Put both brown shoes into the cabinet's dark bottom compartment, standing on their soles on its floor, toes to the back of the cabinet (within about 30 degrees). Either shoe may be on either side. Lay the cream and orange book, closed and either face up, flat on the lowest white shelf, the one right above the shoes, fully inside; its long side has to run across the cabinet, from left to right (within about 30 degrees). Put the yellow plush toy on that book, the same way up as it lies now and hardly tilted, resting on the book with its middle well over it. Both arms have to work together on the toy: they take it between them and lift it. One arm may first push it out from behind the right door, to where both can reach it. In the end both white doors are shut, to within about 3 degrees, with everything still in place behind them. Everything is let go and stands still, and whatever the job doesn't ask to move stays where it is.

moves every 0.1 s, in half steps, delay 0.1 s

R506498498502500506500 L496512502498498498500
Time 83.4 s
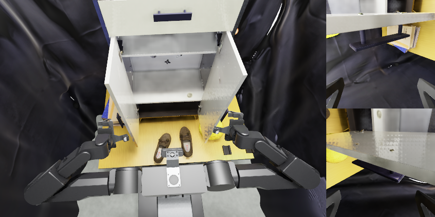C561 R581711354497561579501421561100e648703281 L429710344494561579500579439099e367698267

R514498495501502510500 L492520504496494496500
R526506493503508526500 L488548505491488488500
R538512496502514536500 L486576507485484483500
R536542498494520544500 L490604503479482477500
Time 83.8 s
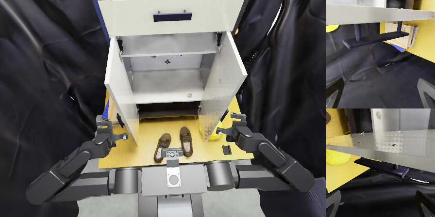C561 R584713352491561579513422561100e647715278 L426717346492564576510576436099e367705268

R532562500488524543500e478604453 L492616498475480475500
R516592495478526537500e481564445 L502624492473478473500
R507612490470528531500 L509624488473478473500e503528490
R483616483469522524500 L521622479471482474500e500500492
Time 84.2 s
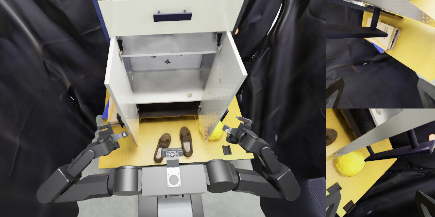C561 R590728353490566574546437563100e644732271 L425740347495577564536561430099e367717268

R467624476469518522500e492508468 L524622471471482476500
R457622472471516521500e497492472 L537610472479482475500
R458626464469516518500 L548612468479480471500e501524526
R450618467479516521500 L564606469484484469500e509570524
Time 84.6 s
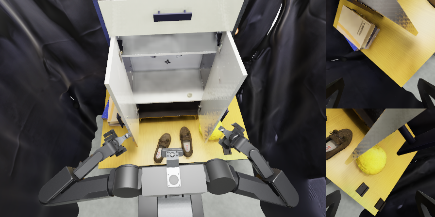C561 R585751351490577563564456563100e642736266 L431763343501586551558541430099e368724269

R446616467481518523500e484542497 L561594473487486475500
R438614469483518525500e474562497 L581588484496480466500
R438614469485516521500 L581588488498478468500
R429610478494522530500 L581590488500480470500
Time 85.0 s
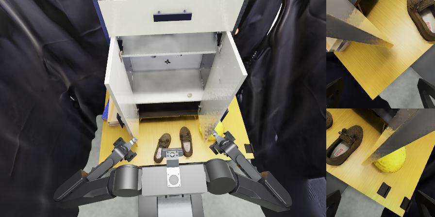C561 R576773346489580559578471555100e635749263 L444780340510586550572529437099e376747268

R435608487499526528500 L579594488501482472500
R436612491499528526500 L583600484501484472500
R438614493501528524500 L581598490505482472500
R432616491503526524500 L581598490507484472500
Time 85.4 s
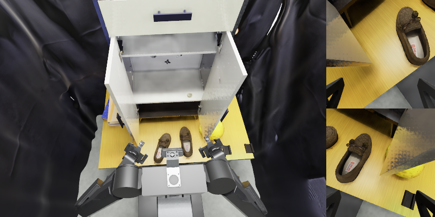C561 R563791347486573567591482538100e615771253 L459796340520578559584518449099e393769259

R436620493505528520500 L579602490507484474500
R432618497507526522500 L575604490509484476500
R430620496509524520500 L577604490511486477500
R440610495507522516500 L567596485507488480500
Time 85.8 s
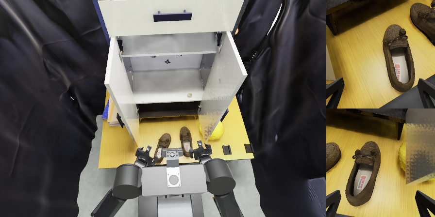C561 R551810350490560579598492518100e592783243 L475812341528564572591507459099e409781249

R442602493503520514500 L557588487505490484500
R460572494502514508500 L539562490505492490500
R468552492498506508500 L525548489500494496500
R488526495 L512526491
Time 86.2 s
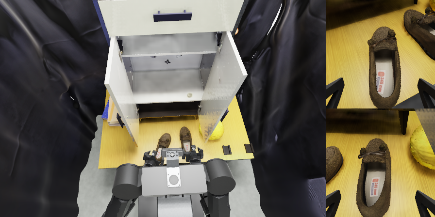C561 R543823350493556583600499508100e578786240 L484823340529557577594501465099e420785245

R494516496 L506516492
R494506498 L502508496
R494504500 L502506496
R494504498 L502506496
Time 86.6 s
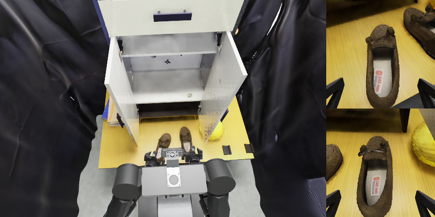C561 R543824349494557582600499508100e577787240 L484824340528557577594501465099e421785245

R494504500 L502504496
R494504500 L502502496
hold
hold
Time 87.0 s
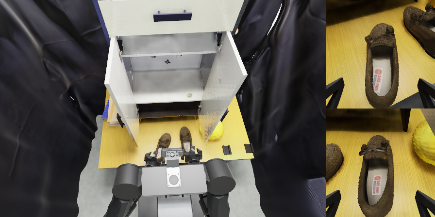C561 R542825349493557582600500508100e577787240 L484825339528558577594501465099e421785244

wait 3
R500508502504500500500 L502510502502500498500
R498518502506502500500 L502518502504500496500
R496542502508502498500 L502542504508502496500
R494558504514500499500 L504558506512500495500
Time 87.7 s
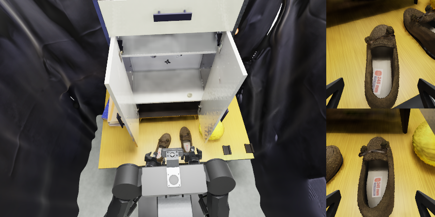C561 R542827350494551586600500507100e576787241 L485827340529552580594501465099e422786244

R494576504514500501500 L502578508512500495500
R498586502512500499500 L505584510512500493500
R498580502508500498500 L499574518510500497500
R502568500504500498500 L497560520508500498500
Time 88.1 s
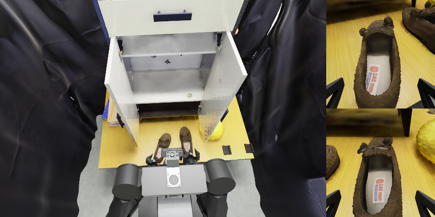C561 R540840352493540591600500507100e574790245 L486841339532543585594500465099e425787246

R504546498 L497536518506500498500
R504532498500500500500 L497526516
R504512500 L499506516
R506506500 L499498518
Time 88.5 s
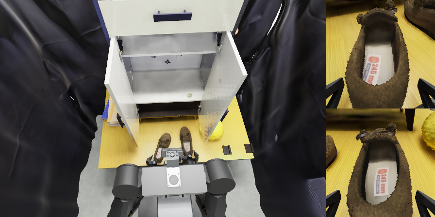C561 R539846352493539592600500508100e573791247 L486847339532541585594500465099e426789248

R506500500 L499492518
R506500500 L499492518
R506500500 L499492518
R506500500 L499492518
R506500500 L499494516
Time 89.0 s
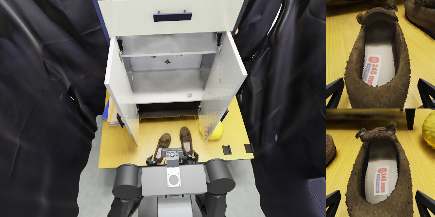C561 R540846352493539592600500507100e573791247 L486847341532541586594500465099e426789249

L500496508
hold
hold
hold
R500500500500500500460 L500500502502500500460
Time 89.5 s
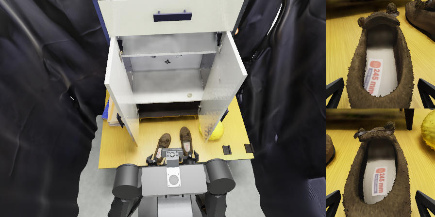C561 R540846352493539592600500507100e573791247 L486847341532540586594500465099e426790249

R500500500500500500460 L500500502502500500460
R500500500500500500460 L498502500500500500460
R500500500500500500460 L500502500500500500460
R500500500500500500460 L500502500500500500460
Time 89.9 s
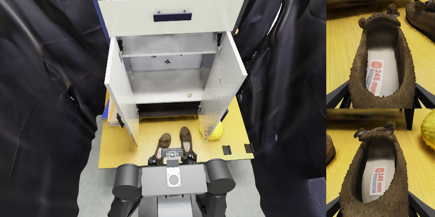C561 R540846352493539592600500507071e573791247 L486846342532539586594500465069e426790250

R500500500500500500460 L498502500500500500460
R500500500500500500460 L500500500500500500460
R500500500500500500460
hold
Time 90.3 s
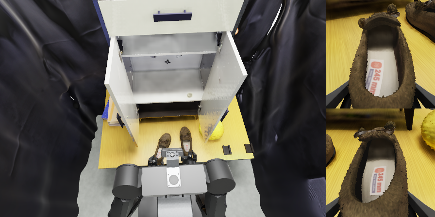C561 R540846352493539592600500507070e573791247 L486846342532539586594500465069e426790249

hold
R500494500 L500494500
R500488500 L500486500
R498464502 L498460504502496500490
R496442504 L494440504
R490410507506500500490 L489408511506488498490
R483386517510500501490 L483388513508482498490
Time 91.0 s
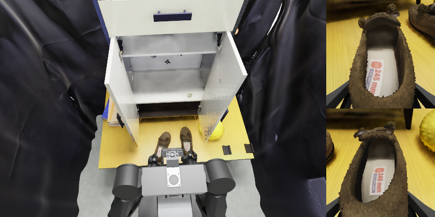C561 R541841351495543590600499506070e572790245 L486839344529542586595500469069e427789248

R471366527514502503490 L477374523508476496490
R465358526514502503490 L468366532510470497490
R461370522514502505490 L474370533514472495490
R469382518514502507490 L481384525512476495490
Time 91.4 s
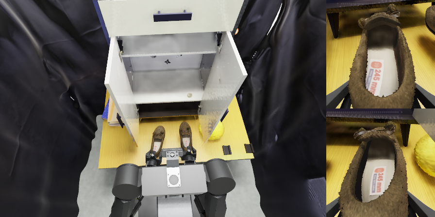C561 R535820355497539592600498505069e570789243 L480819349512539591599501486069e429789244

R479414513510502505490e495506510 L481420513508482496490
R486434509508502502490e505506512 L484440507506488496490
R490460507506498502490 L490466499504494498490
R497470510508498500490 L492476498504496498490e511496487
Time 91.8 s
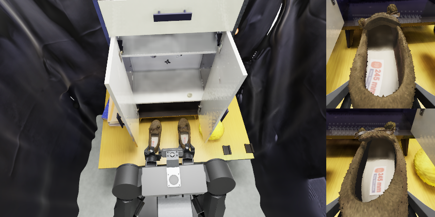C561 R532811356498539592600500503069e568790243 L478809352505537593600501494069e434790243

R502476508508498500490 L494484496
R502478508506498500490 L494486494
R502480506506498500490 L496486494
R502480506506498500490 L496486494
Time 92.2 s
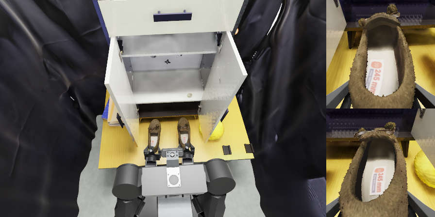C561 R533810356498538593600500503069e568790244 L477809352504537593600500495069e435790243

R500484506 L496490496
R498490504 L498494498
R498496502
hold
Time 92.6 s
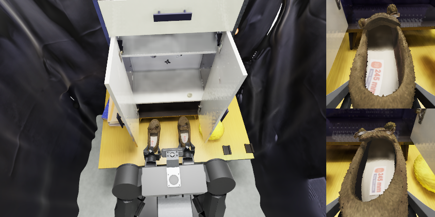C561 R533808357497536593600500503069e569791245 L477808351504537593600500496069e435789242

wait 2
R499500512 L499500512
R499500524 L501500524
R499502552 L501502556502498500490
R500510570 L501502588
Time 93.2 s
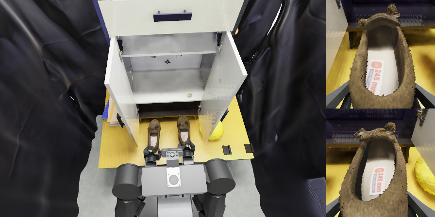C561 R532806362496535594600501504069e569793251 L477808353504537593600500496068e436791246

R501514594 L502500618506496502490
R502518608500502498490e496530610 L502502624
R498516616e496526618 L505506628502496500490
R498520616 L501508630
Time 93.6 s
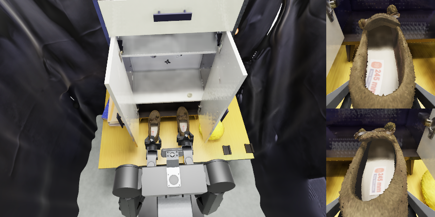C561 R531806382495533594600501504069e568798269 L477808376501534594600501499068e440797264

R500524610 L501510628
R504526610 L499510628500496502490
R502528608 L498514624
R499530606 L502516622
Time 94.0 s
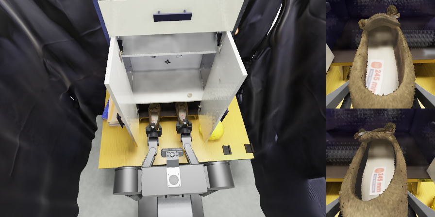C561 R531807405496533594600499505069e567799291 L478809399499533594600500501068e444799285

R495532600494502500490e489486600 L498518616
R493534596494502502490e489480598 L494518614
R495532588494502498490 L495518606496498500490
R494534580492500498490 L495516600
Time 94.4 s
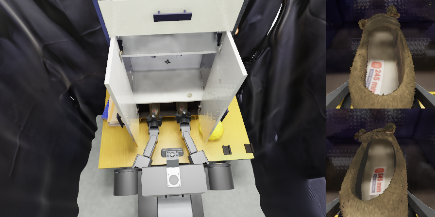C561 R531809424497533594600500504069e565796309 L478812419499534594600501501068e447796304

R495534566492500500490 L496514586494500502490e497468588
R493532556490502499490 L494514574494500502490e494466580
R492530538490502501490 L493510556
R491526526492502502490 L494514540494500502490
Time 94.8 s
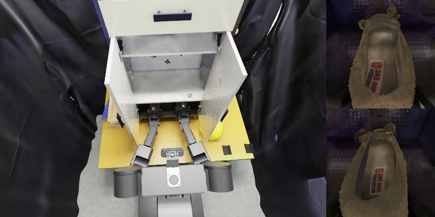C561 R531812436497537593600498504069e564792321 L477814433498535594600500502068e448791316

R491524512494502502490e499490520 L495514524494500502490
R492520506e501492516 L497512516
R490516501 L498512508
R502516498 L496512506
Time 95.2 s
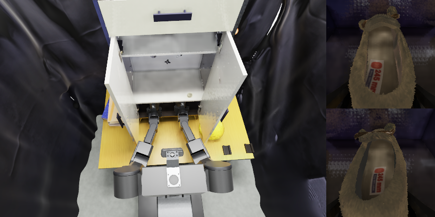C561 R529813438497537593600500504069e563790325 L477814435498536593600501502068e448790320

R504514498 L496510506
R504514498 L498510506
R504514498 L496508504
R504514498 L498508500
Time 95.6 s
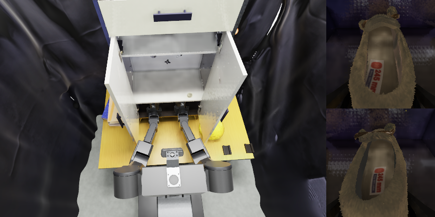C561 R529813438497537593600500504069e563790325 L476814436498536593600501502068e448789321

R504512496 L498508498
R502512496 L498508498
R502510496 L498508498
R502508496 L498506498
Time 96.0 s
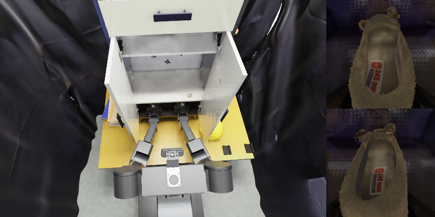C561 R529814438497537593600500504069e563790325 L476814436498536593600501502068e448789321

R502508496 L498506498
R502504498 L500506498
L500504498
L500504498
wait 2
R502502500500500500532 L498502500498500500532
R500502500500500500532 L500500500498500500532
R500500500500500500528 L500500500500500500527
R496496502502498502508 L502488504504500498507
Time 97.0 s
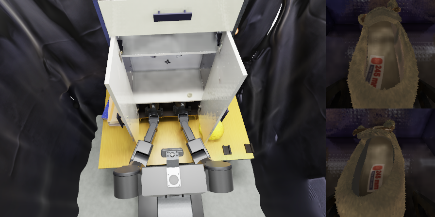C561 R530815438497538592600499503099e563790325 L476816436498539592600501502098e448789321

R496494502 L500488504
R498494500 L500488502
R498494500 L500492502
R498496496 L500492498
R500500492 L500494494
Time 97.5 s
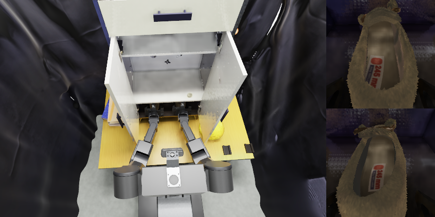C561 R529815438496539592600500504099e564790324 L476815436498538592600501502098e448789321

R501500476 L501498476
R502498460 L502504456
R501496436 L502510428
R498492422 L498508414
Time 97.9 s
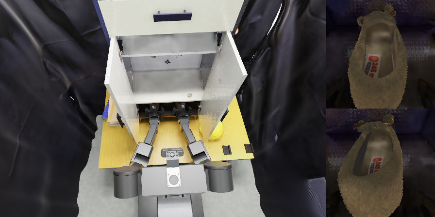C561 R531816431497539592600500503099e565793317 L478814430499538593600499502098e447792315

R497496410 L495502402502500506500e466526416
R499500406 L499502394503502510500e466522412
R507518402502496500500e536516414 L506504386505504518500
R513532401502494500500e543510412 L506514380503502520500
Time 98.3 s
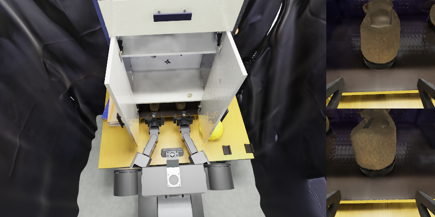C561 R532819413497539592600500504099e570797301 L477815410495536593600507503098e443796299

R519546401500492500500 L510520376501504522500
R519556401500492502500 L502522378501504524500
R521556401500492502500 L498522378501504524500
R527556399498492500500 L494524378501504526500
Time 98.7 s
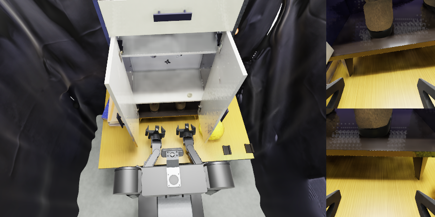C561 R537831394492539592600500509099e578797284 L478819387490533594597525501098e440798280

R533550400498492500500 L490526375501504526500
R539548402496492502500 L484526377501506526500
R549538404496492500500 L472526382501506526500
R561530409498492498500 L460526388503506528500
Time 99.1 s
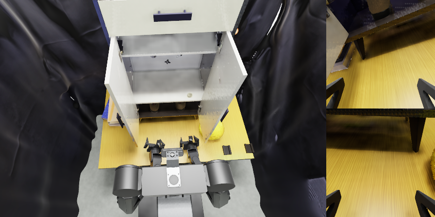C561 R544841373486541590599500515099e588793269 L474824364487529595590543500098e433795262

R576516420498492500500 L441526401503506528500
R586508428496492498500 L429526410500508530500
R601486449498492496500 L407524433502508532500
R604476463498490496500 L394526451502506532500
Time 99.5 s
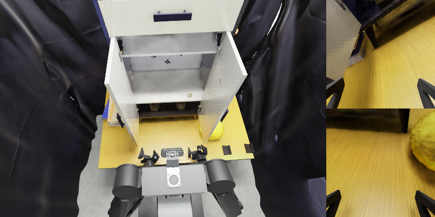C561 R560845358480544588598501521099e602784260 L463827347487523597581559497098e422788251

R609460488498488494500 L379524478500506532500
R610454504496488496500 L374524492498506532500
R601444527496488496500 L373518510500504530500e435464509
R594440539494490494500e569440524 L377518522499502528500
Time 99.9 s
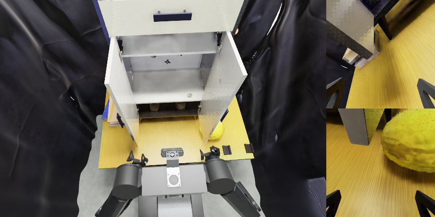C561 R582838357474548584596500530099e619771260 L440829346487517598567574496098e409781251

R575432560494490496500e556450537 L382512540498502530500
R560428575496490498500 L385506556502504530500
R538428584500490498500 L390496582504502530500
R530436582498492498500 L397498587502500530500
